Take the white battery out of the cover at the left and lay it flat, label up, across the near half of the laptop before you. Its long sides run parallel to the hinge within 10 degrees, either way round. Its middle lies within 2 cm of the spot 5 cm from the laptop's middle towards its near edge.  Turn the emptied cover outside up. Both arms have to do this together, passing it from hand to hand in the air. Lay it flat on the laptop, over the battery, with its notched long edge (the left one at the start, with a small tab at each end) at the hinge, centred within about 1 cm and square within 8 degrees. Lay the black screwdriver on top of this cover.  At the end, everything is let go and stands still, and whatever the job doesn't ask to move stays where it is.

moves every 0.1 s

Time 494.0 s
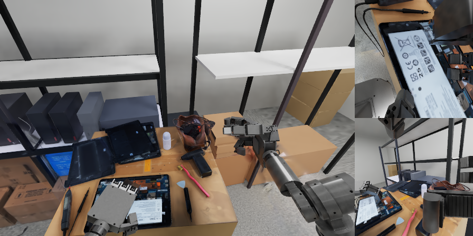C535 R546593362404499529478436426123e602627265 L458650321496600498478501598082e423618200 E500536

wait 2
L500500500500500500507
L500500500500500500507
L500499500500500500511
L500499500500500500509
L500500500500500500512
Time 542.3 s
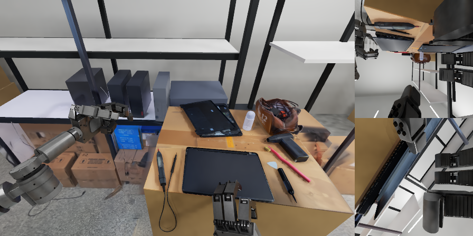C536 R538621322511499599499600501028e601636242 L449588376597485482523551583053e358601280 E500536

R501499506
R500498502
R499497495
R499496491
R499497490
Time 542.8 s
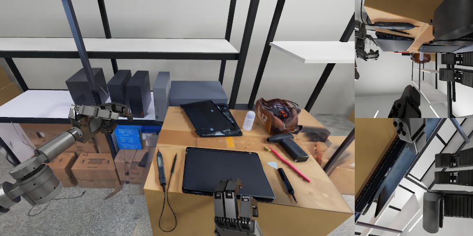C536 R539619322512500599499600501028e602636241 L449588376597485482523551583053e358601280 E500536

R500498491
R500499495
R499496495500500500518
R499491492500500500518
R499491492500500500508
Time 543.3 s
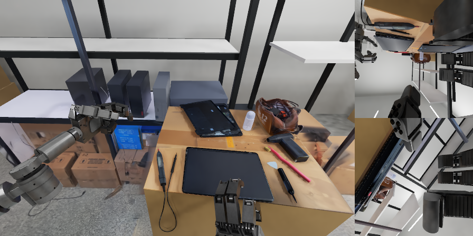C536 R538616318512500599499600501044e603636236 L449588376597485482523551583053e358601280 E500536

R500491495500500500535
R500488497500500500535
R500487497500500499513
R500493498
hold
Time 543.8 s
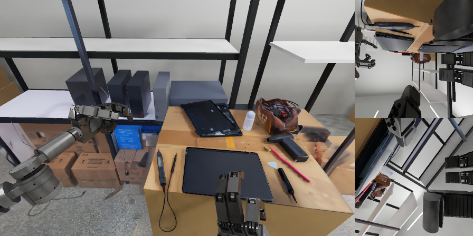C536 R539611317513499599499600501077e605636233 L449588376597485482523551583053e358601280 E500536

hold
hold
hold
R500505500500500500488
R500510501500500500488
R500512502500500501485
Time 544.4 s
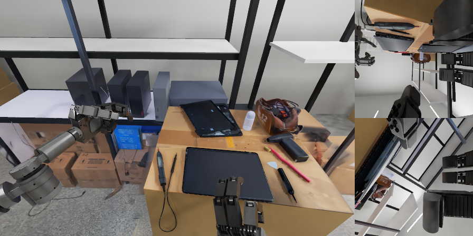C536 R538614316511499599500600501058e605636234 L449588376597485482523551583053e358601280 E500536

R500512502500500501487
R500511502500500500488
R500511502500500500487
R500510504500500500494
R501508506500500500494
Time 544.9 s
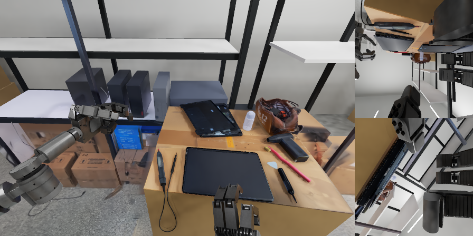C536 R537619318511500599499600501031e603636238 L449588376597485482523551583053e358601280 E500536

R502505509
R502503513
R502502513
R501502511
R501501509
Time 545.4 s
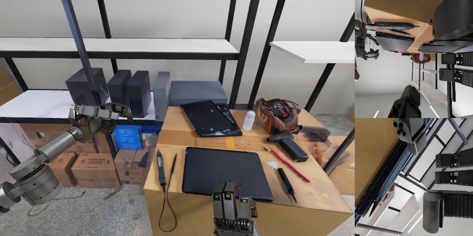C536 R538621323511499599499600501028e601636243 L449588376597485482523551583053e358601280 E500536

R501500508
R501500507
R501501507
R501501504
R501499501
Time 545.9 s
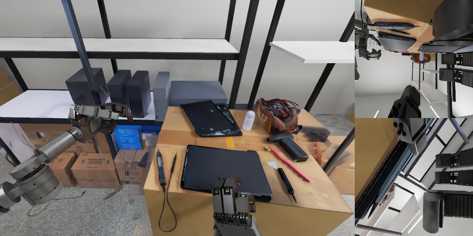C536 R539620326511499599499600501028e601636245 L449588376597485482523551583053e358601280 E500536

R500497496
R499497491
R499497490
R499497491
R499499494
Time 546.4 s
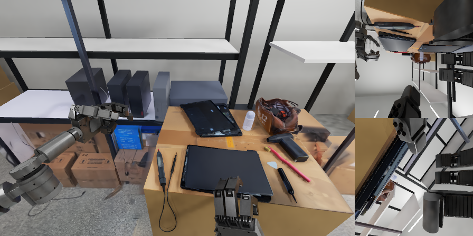C536 R539619323512500599499600501029e602636241 L449588376597485482523551583053e358601280 E500536

R499496494500500500517
R499491492500500500517
R499491492500500500508
R500490495500500500536
R500488497500500500535
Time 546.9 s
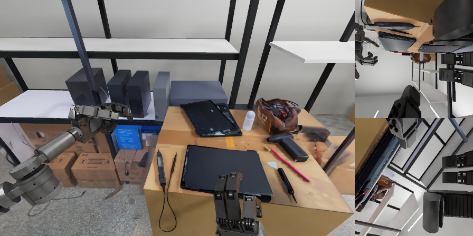C536 R539614320512499599499600501065e604636237 L449588376597485482523551583053e358601280 E500536

R500488497500500500513
R500493498
R500498499
hold
hold
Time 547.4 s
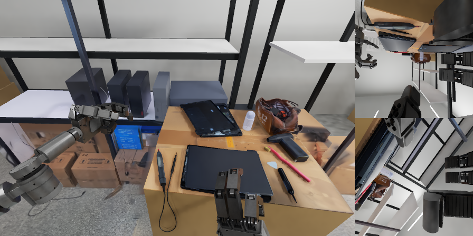C536 R539611319512499599499600501076e605636235 L449588376597485482523551583053e358601280 E500536

hold
R503497503500502501500e499501500
R513489509501506504500e496501503
R527478517503511509500e493501507
R540470524504517514500e489501512
R553464527504521518500e486501516
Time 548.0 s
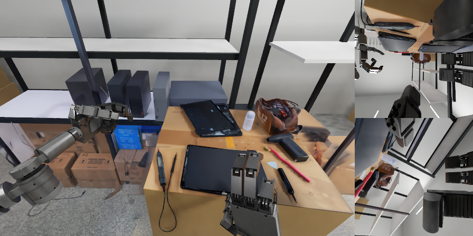C536 R549602325528498596487599506077e602637238 L449588376597485482523551583053e358601280 E500536

R564464526503524522500e484500517
R574469523501527525500e482499520
R578478518499527528500e480498522
R577489512497527531500e478496525
R571502507494526533500e477494526
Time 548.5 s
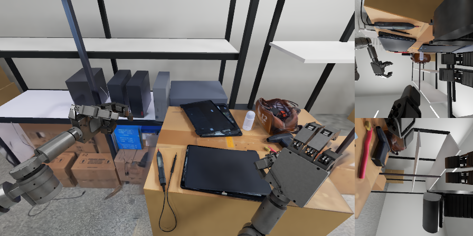C536 R593588337570528566444580524077e591635250 L449588376597485482523551583053e358601280 E500536

R561514504490523535500e477492526
R547524502487519536500e476490526
R531531501485514535500e477489525
R515534502484509534500e478487524
R501534503483504532500e478486523
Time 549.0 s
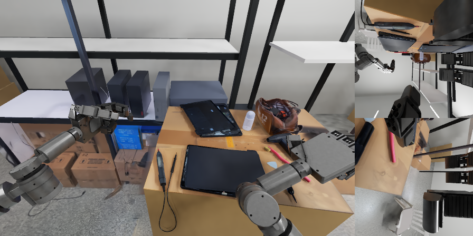C536 R612603337547583529413540528077e579629263 L449588376597485482523551583053e358601280 E500536

R488530504483500530500e480486521
R480525504485496527500e481485519
R475518504487493523500e484487515
R474512504489492519500e486488513
R477507503491492514500e489490511
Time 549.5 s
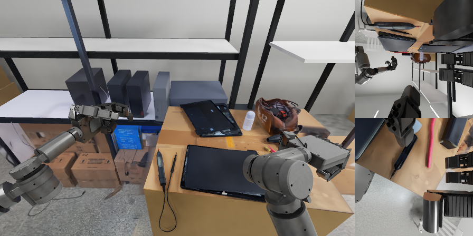C536 R601613339506600505401505512077e570622272 L449588376597485482523551583053e358601280 E500536

R482505502494494510500e492493507
R489503502497496506500e495496504
R496501501e499499502
hold
hold
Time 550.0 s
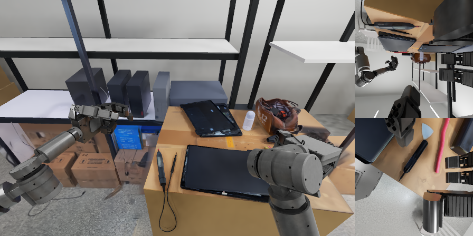C536 R597614340498600501400498507077e568620274 L449588376597485482523551583053e358601280 E500536

hold
hold
R500507499500500499490
R500513499500501497490
R501512499499500497500
R501512499499500497489e513506501
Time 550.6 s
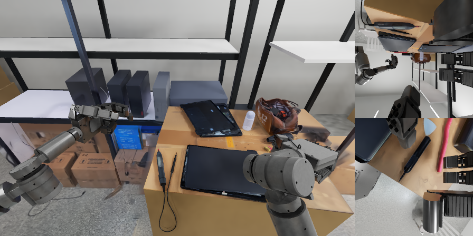C536 R597618339501600500400501508062e570622272 L449588376597485482523551583053e358601280 E500536

R500514499500501497489e514507500
R500512499
R500512498499500498493
R500513499499500497493
R501510499
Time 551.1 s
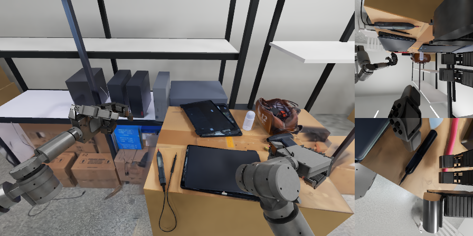C536 R597624339505600500401505509047e574625270 L449588376597485482523551583053e358601280 E500536

R501509499
R500511500
R501510500500500499500
R502508500500500498500
R502506500500500496489
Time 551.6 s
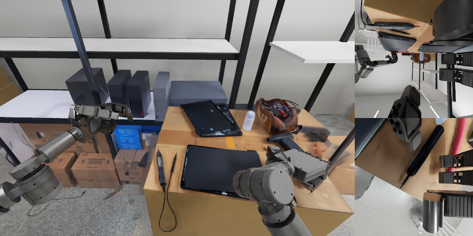C536 R597628339507600500401507508047e575626269 L449588376597485482523551583053e358601280 E500536

R502505499499500495489
R503505499499500495494
R503504500500500495493
R502505500500500495487
R501507500499500495489
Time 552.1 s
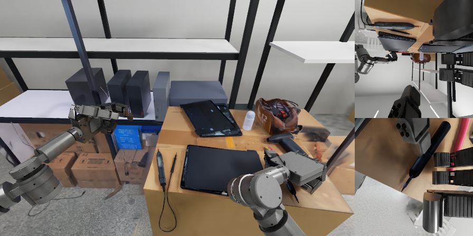C536 R598631339517599499402517508016e577627267 L449588376597485482523551583053e358601280 E500536

R500505500499500497494
R500502500500500500491
R500501500500500500493
hold
hold
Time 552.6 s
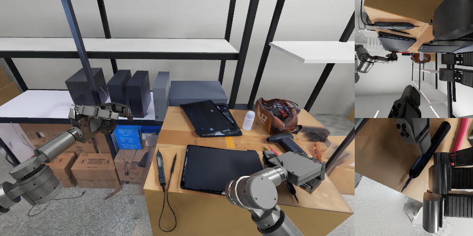C536 R598631339519598499402519508000e577627267 L449588376597485482523551583053e358601280 E500536

hold
hold
R500499500
R500496500
R500492500
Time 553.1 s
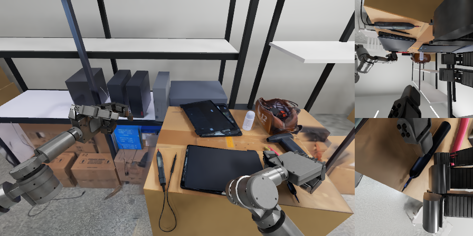C536 R599631339519598498402519508000e577627267 L449588376597485482523551583053e358601280 E500536

R500488500
R500487500
R500488500
R499488500
R499487500
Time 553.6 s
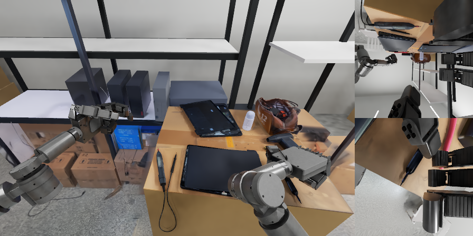C536 R599625338519598498402519508000e576626269 L449588376597485482523551583053e358601280 E500536

R500487501
R500489501
R500494500
hold
hold
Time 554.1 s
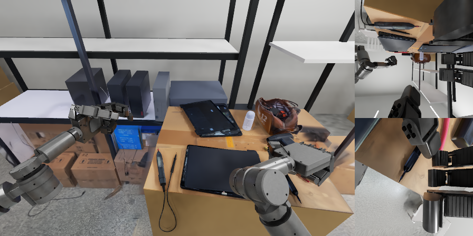C536 R599621338519598498402519508000e575625271 L449588376597485482523551583053e358601280 E500536

hold
R500504500501499502515
R500508500501498505515
R500509501500497505523
R500509501500497504516
R500509500500497505521
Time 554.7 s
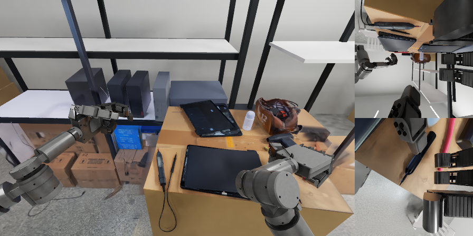C536 R599624339511599500401511504030e576626269 L449588376597485482523551583053e358601280 E500536

R500508500500498505516
R500508501501499502508
R500508500
R501506500
R501506500
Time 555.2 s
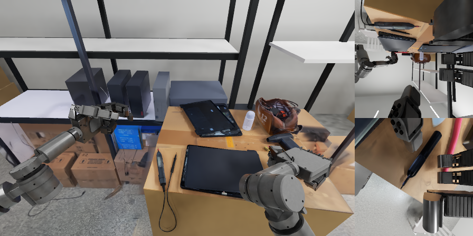C536 R598627339508600501400508502041e578627267 L449588376597485482523551583053e358601280 E500536

R500506500
R500506500
R500504500
R500503500
R500504500
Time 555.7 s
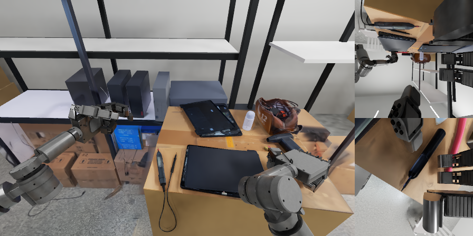C536 R598629339508600501400508502041e578628266 L449588376597485482523551583053e358601280 E500536

R500504500
R500504500
R501504500500500498492
R501503500499500496492
R500502500
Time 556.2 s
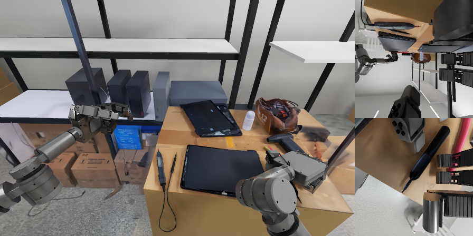C536 R598631339511599500401511502033e579629265 L449588376597485482523551583053e358601280 E500536

R500502500500500498494
R500503500500500497494
R500503500
R500502500500500498492
R500503500500500498492
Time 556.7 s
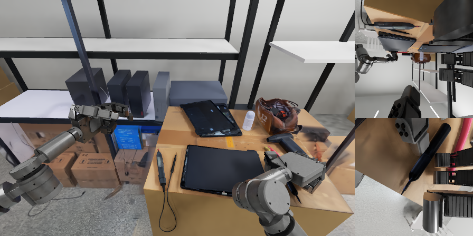C536 R599632339515599501401515502020e579629265 L449588376597485482523551583053e358601280 E500536

R501503500
R501503500500500499500
R500502500
R500502499500500499491
R500503500500500498491
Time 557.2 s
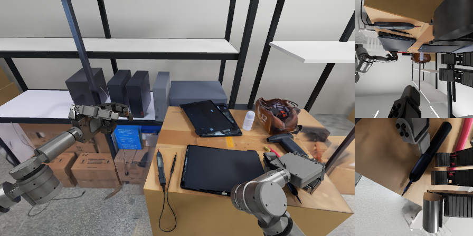C536 R599633339518598501402518502014e580629265 L449588376597485482523551583053e358601280 E500536

hold
R500501500500500500493
R500501499500500501492
hold
hold
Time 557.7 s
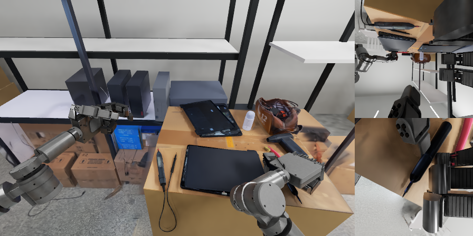C536 R599633339518598502402518502000e580629265 L449588376597485482523551583053e358601280 E500536

hold
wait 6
R500497500
R500493500
R500489500
R500487500
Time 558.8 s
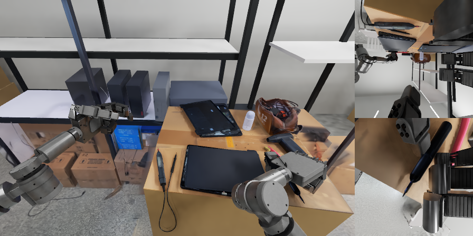C536 R600631339518598499402518502000e580629265 L449588376597485482523551583053e358601280 E500536

R500492500
R500492501
R500488500
R500486500
R500492500
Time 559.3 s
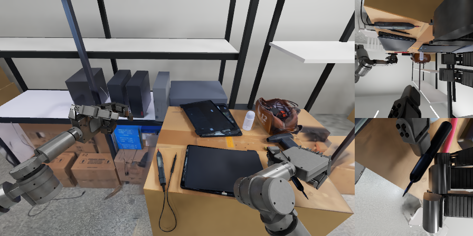C536 R600625339518598500402518502000e578628267 L449588376597485482523551583053e358601280 E500536

R500492500
R500488500
R500486501e491497501
R500492500e492499498
hold
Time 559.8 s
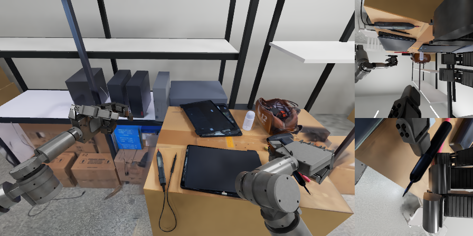C536 R599619339518598501402518502000e575626268 L449588376597485482523551583053e358601280 E500536

hold
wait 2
R494500502500499500500
R488500504500498500500
R487501504500498500500
R487501503500498500500
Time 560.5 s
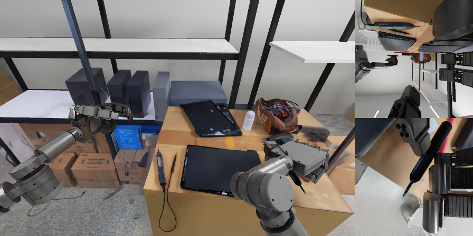C536 R595620340518598500402518500000e574625268 L449588376597485482523551583053e358601280 E500536

R490500503
R490500503500498500500
R487501503
R486501504500498500500
R487500504500497500500
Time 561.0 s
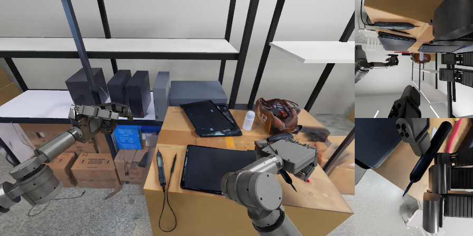C536 R589620342519598501402519497000e571624269 L449588376597485482523551583053e358601280 E500536

R490500503
R490501503500498500500
R487501503
R486500503500498500500
R487500504500497500500
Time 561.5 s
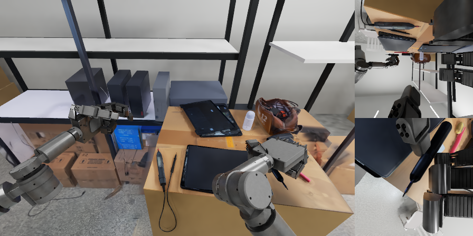C536 R582620343519598502402519493000e568622270 L449588376597485482523551583053e358601280 E500536

R490501503
R490501503500499500500e500497506
R487500504500498500500e500497507
R486500504500497500500
R487501504
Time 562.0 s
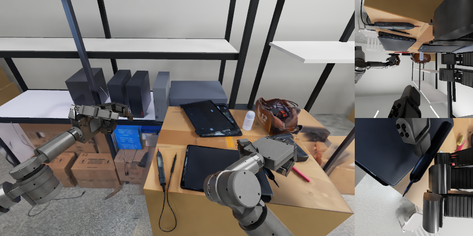C536 R576620345519598502402519489000e566620272 L449588376597485482523551583053e358601280 E500536

R490500503500499500500
R490500502500498500500
R487501503500497501500
R486501504
R487501504500498500500
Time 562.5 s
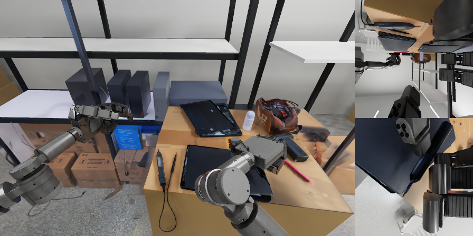C536 R569620347518598503403518485000e563618272 L449588376597485482523551583053e358601280 E500536

R490500503e500497506
R491501502500498500500e501498506
R491502502
R492503502
R493502502500499500500
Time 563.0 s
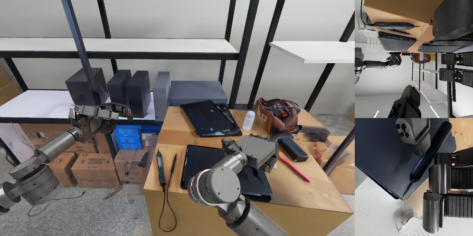C536 R564621349518598504403519483000e562616274 L449588376597485482523551583053e358601280 E500536

R493502502
R496502502
R497502501500499500500
R496504501
R497505501
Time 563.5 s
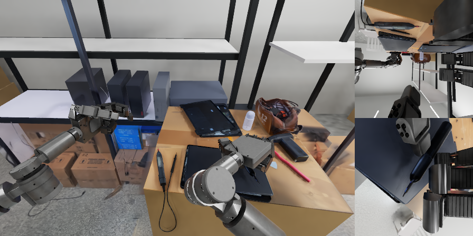C536 R562621349518598505404519482000e561616274 L449588376597485482523551583053e358601280 E500536

R497504501
R497503501500499500500
R497503500e503501503
R498502500
R500502500
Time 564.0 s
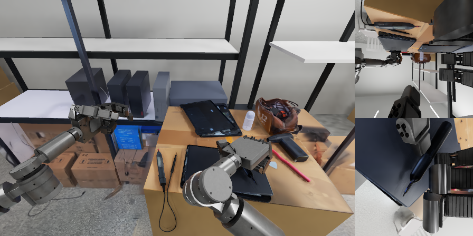C536 R561623349518598504404518481000e561616275 L449588376597485482523551583053e358601280 E500536

R500503500
R500504500
R500503500
R500503500
R500503500
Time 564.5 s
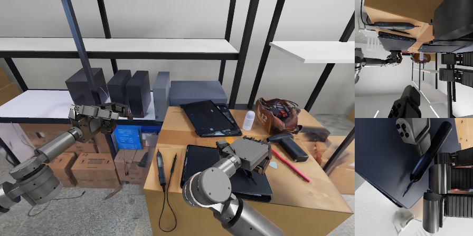C536 R560624350518598505404518481000e561616274 L449588376597485482523551583053e358601280 E500536

R500503500
R500503500
R500502500
R499502501
R499502500
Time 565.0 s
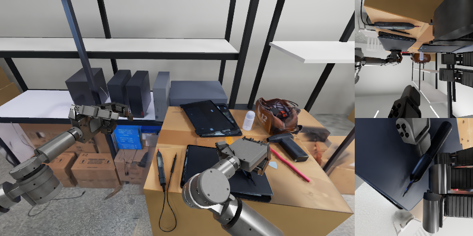C536 R560625350518598505404519481000e561616274 L449588376597485482523551583053e358601280 E500536

R500503500
R500503500
R500502500
hold
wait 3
R500501500500500500514
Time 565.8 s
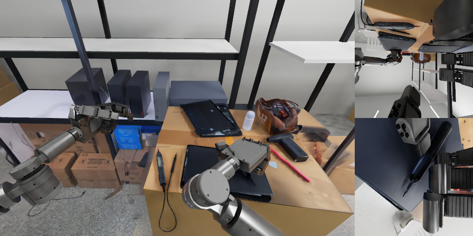C536 R560626350518598505404518481005e561616274 L449588376597485482523551583053e358601280 E500536

R500500500500500500510
R500500500500500500509
R500500500500500500510
R500498500500500501510
R500496500500500502507
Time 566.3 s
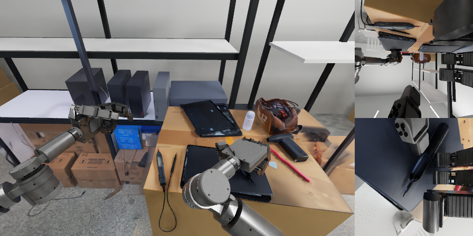C536 R560626350517598505404518481021e561616274 L449588376597485482523551583053e358601280 E500536

R499496500499500504511
R499496500499500504509
R500495500499500505514
R500495500499499506512
R500491500499500503510
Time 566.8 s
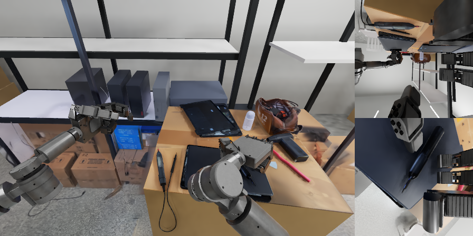C536 R560623350509600503402509480041e561616275 L449588376597485482523551583053e358601280 E500536

R500488500500500501506
R499488500
R501489500500500500505e502496508
R503487500500500500505e503496509
R504487499
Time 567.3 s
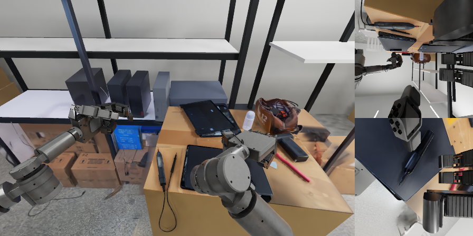C536 R561617350508600502402508480047e561614277 L449588376597485482523551583053e358601280 E500536

R502492499
R504493500
R508491499
R509491498
R509491498
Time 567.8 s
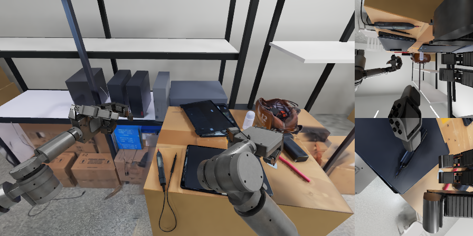C536 R564612349508600502402508480047e562613279 L449588376597485482523551583053e358601280 E500536

R508492499
R509492499
R510492499
R510492499
R510491498
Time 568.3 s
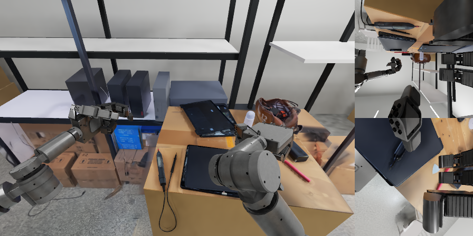C536 R569608348507600502402508480047e564614280 L449588376597485482523551583053e358601280 E500536

R510491498
R506494499
R507494499
R510492498
R510492498
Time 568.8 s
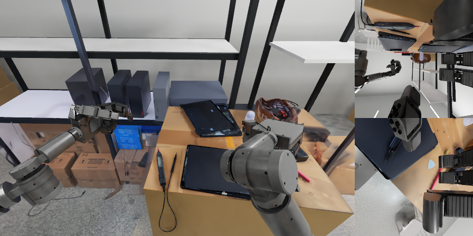C536 R574603347507600502402508480047e566614282 L449588376597485482523551583053e358601280 E500536

R510492499
R510491499
R506494499
R502498500
hold
